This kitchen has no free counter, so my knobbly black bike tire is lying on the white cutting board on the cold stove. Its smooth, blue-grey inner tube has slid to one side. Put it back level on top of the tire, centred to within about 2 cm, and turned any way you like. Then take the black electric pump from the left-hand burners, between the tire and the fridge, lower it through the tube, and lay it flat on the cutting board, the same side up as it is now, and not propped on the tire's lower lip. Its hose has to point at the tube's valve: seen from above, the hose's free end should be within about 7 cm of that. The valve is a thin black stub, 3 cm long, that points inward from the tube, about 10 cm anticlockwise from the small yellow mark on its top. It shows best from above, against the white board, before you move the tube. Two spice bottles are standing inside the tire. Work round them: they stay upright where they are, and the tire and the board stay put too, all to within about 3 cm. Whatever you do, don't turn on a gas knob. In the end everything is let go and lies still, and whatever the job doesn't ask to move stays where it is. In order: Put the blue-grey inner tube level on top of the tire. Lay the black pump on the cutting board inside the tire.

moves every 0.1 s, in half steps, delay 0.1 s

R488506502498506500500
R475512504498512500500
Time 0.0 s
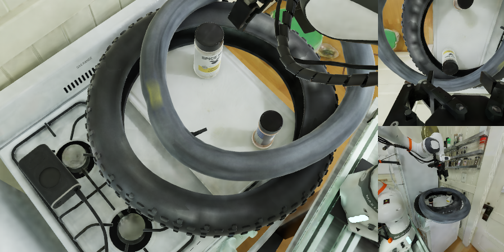C568 R531646367488598516426502433086e634582282

R450526506494524499500
R425534510492534499500
R431528511492528499500
R422530516492532499500
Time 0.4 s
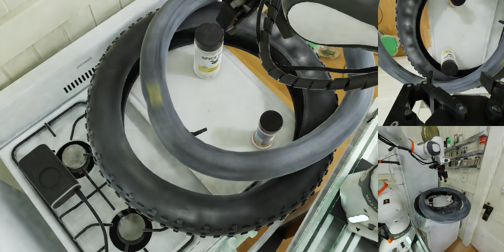C568 R525651366491599515418501442086e628580286

R418530521490536498500
R428524519492532501500
R420528517490534500500
R414530518490538500500
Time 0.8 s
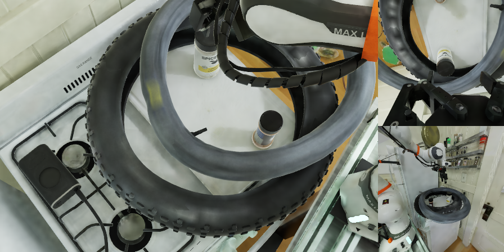C568 R517655368494599513411501454086e620578291

R424524516492534501500
R418528517490536500500
R412532518490538500500
R424524516492534501500
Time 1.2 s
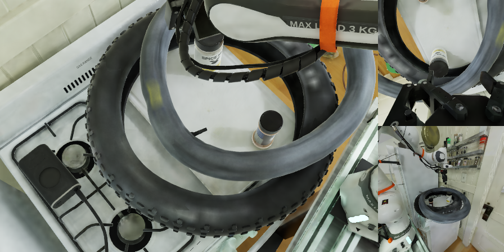C568 R507660369497599510405500469086e610577299

R418530517490534498500
R418530519490536498500
R426526518492532499500
R432524517492530499500
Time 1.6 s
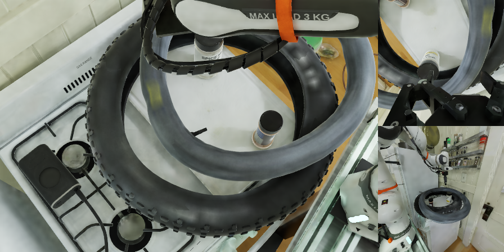C568 R495666370498600505401499488086e600578307

R441520517494528497500
R447514516496524497500
R455510513496520497500
R464508510496518497500
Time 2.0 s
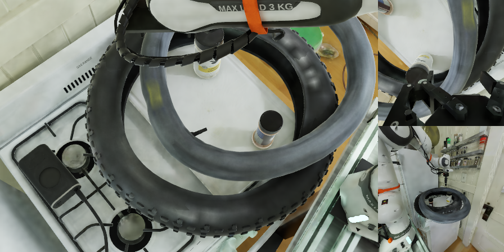C568 R488670372498600502400498499086e593580313

R476504508499512496500
R481502507499512496500
R483500505499510496500
R481500505499510496500
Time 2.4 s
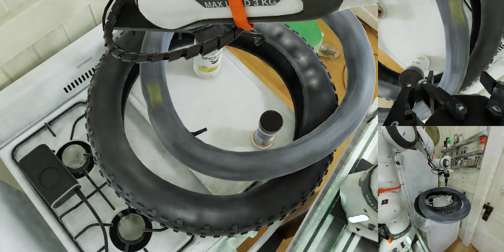C568 R484672373498600501400498505086e590581316

R481502503499510496500
R483502503499510494500
R489500502499508494500
R494498501499506494500
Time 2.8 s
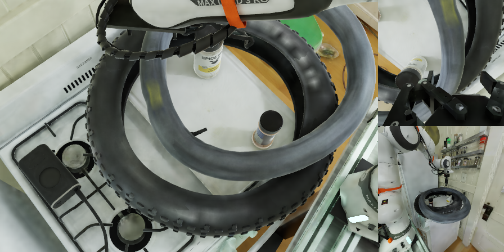C568 R482673373498600500400498509086e588582318

R498494500
R500494500
R500492500
R500494498
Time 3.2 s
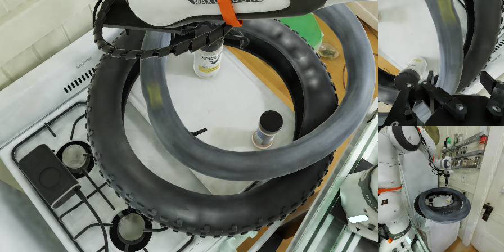C568 R482673373499600500400499510086e587582318

R500494500
hold
hold
hold
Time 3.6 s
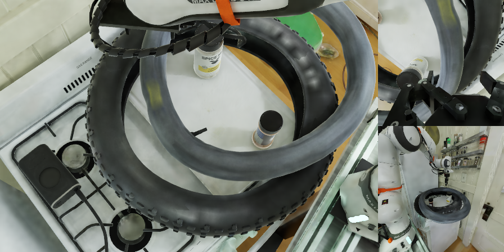C568 R482672373501600500401501511086e586583319

hold
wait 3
R500516498
R501534496500498500500
R501562496500496502500
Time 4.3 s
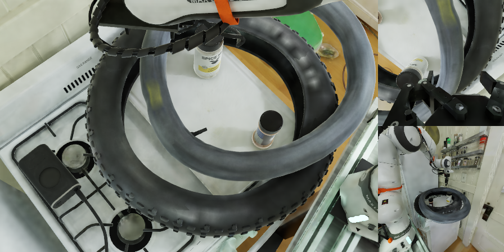C568 R482673373501600500401501511086e586583319

R499586496
R498582498501496504500
R498576498503494505500
R498568498503494505500
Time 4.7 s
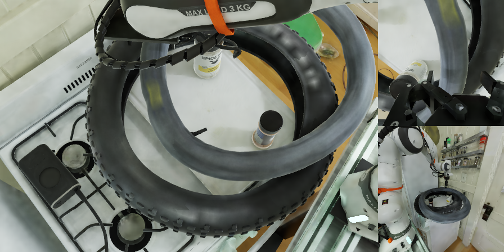C568 R482684373502600499400502510086e584584321

R501558496503494505500
R501552496503496505500
R500536498503496505500
R500522500503498505500
